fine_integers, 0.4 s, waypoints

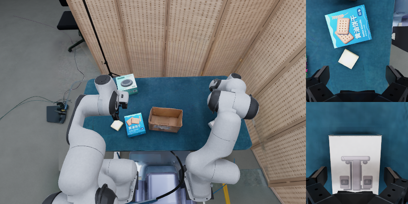R 571 -544 25, -1 0 -100, -100 -7 1, 85. L 337 245 330, 2 -1 -100, -100 2 -2, 85. Camera -107 31 1190, 51 0 -86, -3 -100 -2
57107,-54400,2492,22892,-21392,-66,8495,33653,24517,32971,-21994,22350,-264,8497

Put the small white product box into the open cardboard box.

57135,-54432,1787,22935,-21432,-5,4500,33653,24516,32971,-21994,22351,-264,8497
